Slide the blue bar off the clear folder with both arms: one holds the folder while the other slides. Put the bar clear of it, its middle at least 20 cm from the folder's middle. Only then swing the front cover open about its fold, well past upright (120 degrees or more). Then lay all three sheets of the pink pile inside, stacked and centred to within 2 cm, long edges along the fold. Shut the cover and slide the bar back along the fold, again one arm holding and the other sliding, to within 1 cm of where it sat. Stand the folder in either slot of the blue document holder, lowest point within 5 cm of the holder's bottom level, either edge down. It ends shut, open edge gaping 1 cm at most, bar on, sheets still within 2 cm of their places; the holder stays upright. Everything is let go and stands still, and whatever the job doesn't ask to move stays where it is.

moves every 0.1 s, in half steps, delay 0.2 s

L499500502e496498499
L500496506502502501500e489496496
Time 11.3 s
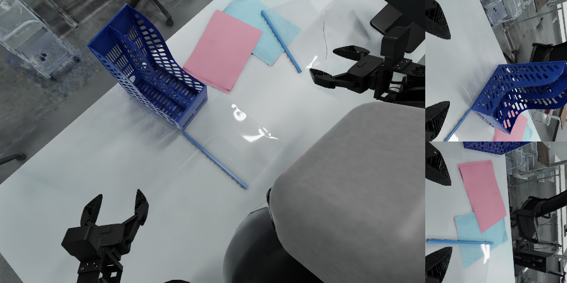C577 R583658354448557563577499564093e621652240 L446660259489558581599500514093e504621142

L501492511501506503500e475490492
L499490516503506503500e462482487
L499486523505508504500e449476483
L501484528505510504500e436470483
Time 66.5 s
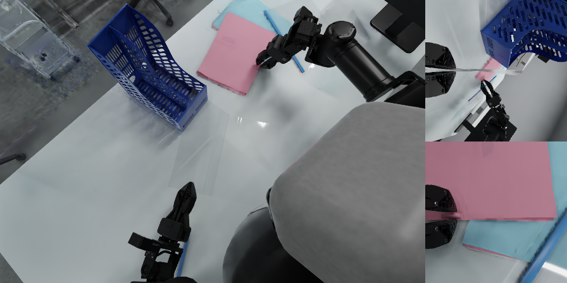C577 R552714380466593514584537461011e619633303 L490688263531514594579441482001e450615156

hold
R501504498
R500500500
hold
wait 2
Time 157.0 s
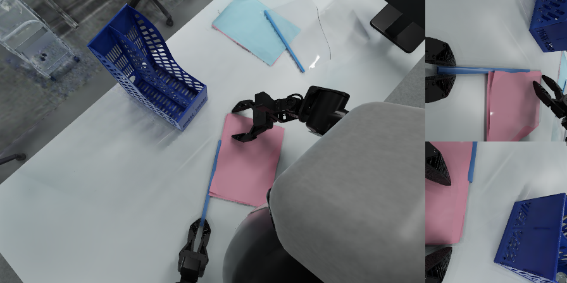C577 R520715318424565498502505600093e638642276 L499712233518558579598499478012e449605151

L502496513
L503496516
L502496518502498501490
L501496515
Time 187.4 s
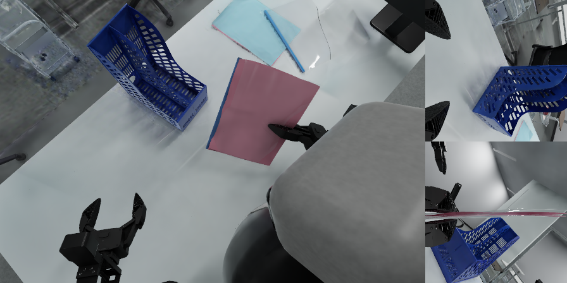C577 R546661308404482522510553584007e646634225 L444663256489557581599499515093e440553163

R501458549539508498493
R501464547534508499493
R499468540528506499493
R500474532524506498493
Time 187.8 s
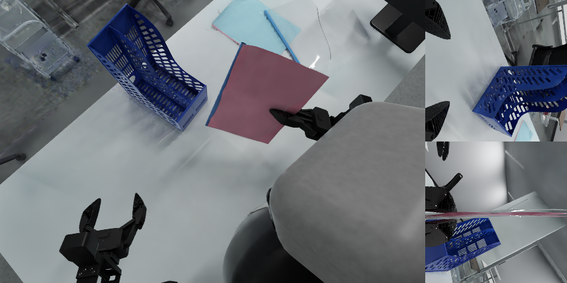C577 R546653316405478522514531594007e643637229 L444663256489557581599499515093e440553163

R502484520515504499493
R502488518511504499493
R502488518511502499493
R502484520513502500493
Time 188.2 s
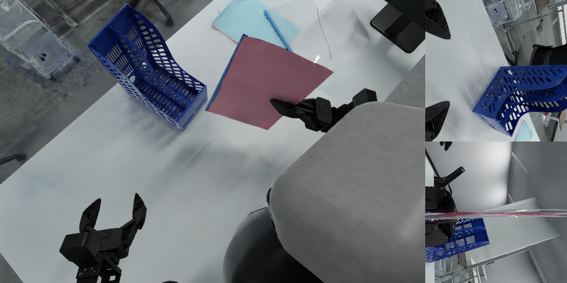C577 R546650319405477521516522596007e642640231 L444663256489557581599499515093e440553163

R501488515511504499493
R502490513509504499493
R502492513508502501493e504502512
R502490513508502501493
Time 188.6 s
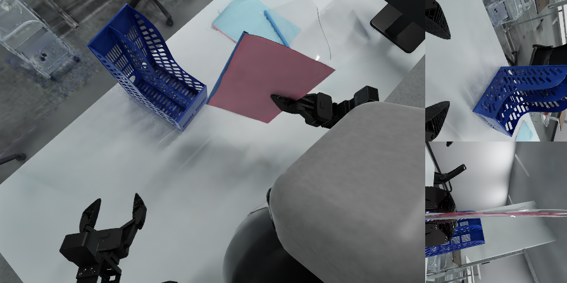C577 R546648321405476521517515597007e641641233 L444663256489557581599499515093e440553163

R500494513507502498493
R501494509506502500493
R502494507
R501498504
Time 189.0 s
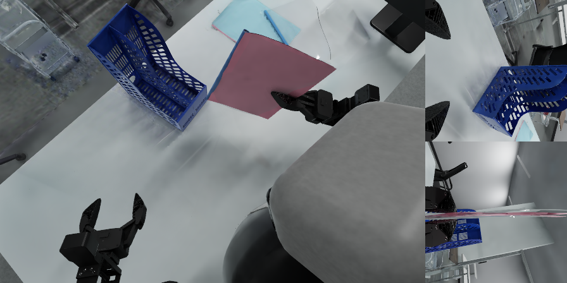C577 R546646323405475520518510598007e641641235 L444663256489557581599499515093e440553163

hold
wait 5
R473496512503502497493
R446492524506502494493
R430484525508500494493
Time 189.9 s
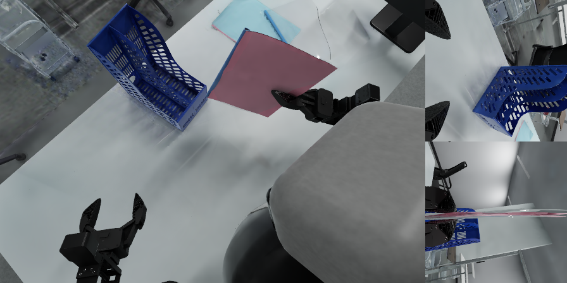C577 R544647325405476521520508598007e640642236 L444663256489557581599499515093e440553163

R453484516505500497493
R453486516505500497493
R440488520506502496493
R430482525506500496493
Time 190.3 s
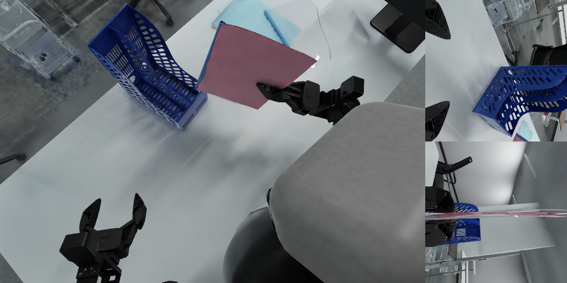C577 R534645329405479521521504598007e636646241 L444663256489557581599499515093e440553163

R453484516
R454482518503500497493
R443484525503500492493
R432474528502498494493e480510554
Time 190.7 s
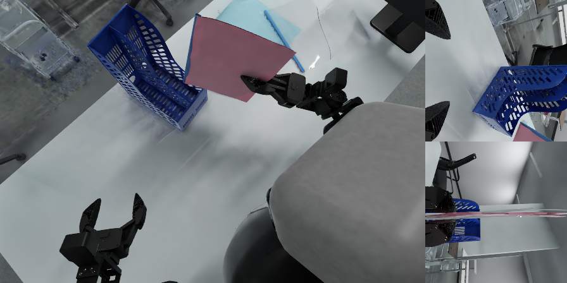C577 R523644334404482522522501597007e631649248 L444663256489557581599499515093e440553163

R456478519
R453484514500502494493
R440490520498506489493
R437476517501506492493
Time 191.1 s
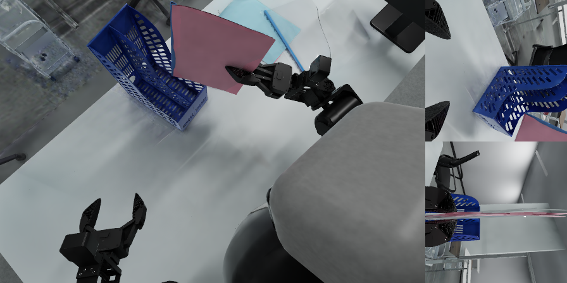C577 R513642339404487523524500597007e627651255 L444663256489557581599499515093e440553163

R436478514499510491493
R429486512496516488493
R442484504498512493493
R442482504499510496493e475502530
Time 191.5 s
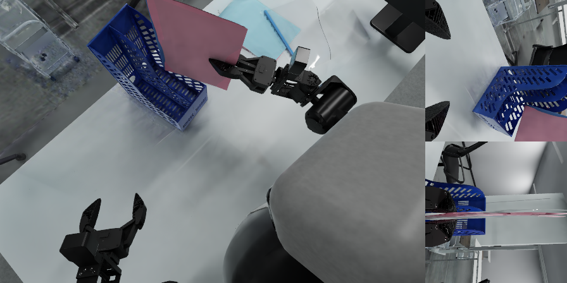C577 R500640344406497533533500595007e622652260 L444663256489557581599499515093e440553163

R436492514498516493493e468502538
R448490504499508496493
R447490506501508498493
R442498521501514498493
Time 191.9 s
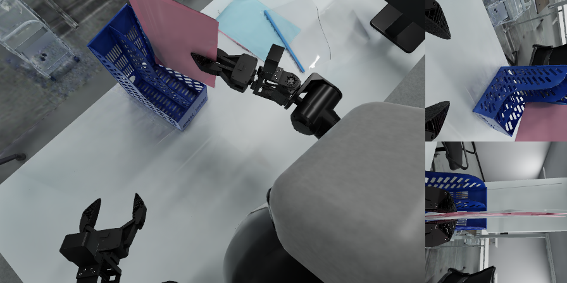C577 R489638346409500541541500591007e614653264 L444663256489557581599499515093e440553163

R435504516500512500493e453500533
R444514517497510501493e468496538
R465540509
R481560500
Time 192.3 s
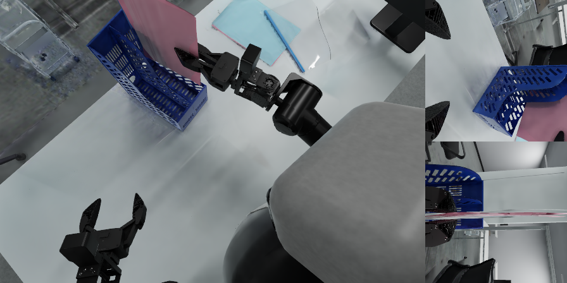C577 R479639351413501550550500587007e607654268 L444663256489557581599499515093e440553163

R496578501498500499493
R498582499e511496510
R499584497496500499493e511496516
R501580498
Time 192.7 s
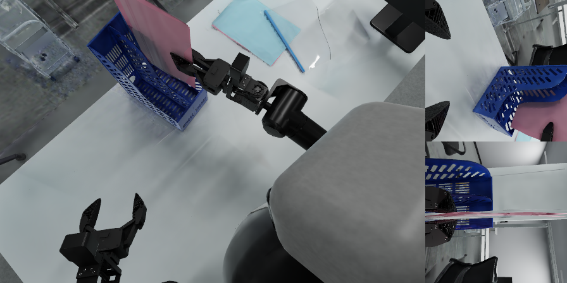C577 R476651352414499550550501586007e605654269 L444663256489557581599499515093e440553163

R499550497
R499542497496500499493
R499536497e502496518
R499542497e503494522
